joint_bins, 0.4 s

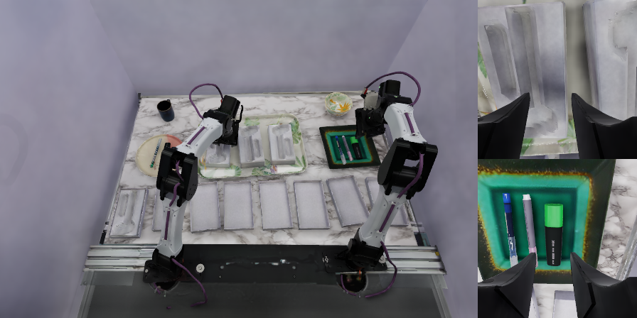R joints -16 119 103 -52 -7 -16, 446 -423 98, 40 1 -92, 2 -100 0, 39. L joints -25 127 109 -46 -11 -14, 468 115 63, 45 -1 -89, -14 -99 -6, 48. Camera -151 58 962, 51 1 -86, -4 -100 -3

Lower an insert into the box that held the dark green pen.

128 128 128 128 128 128 120 127 133 134 125 127 127 149
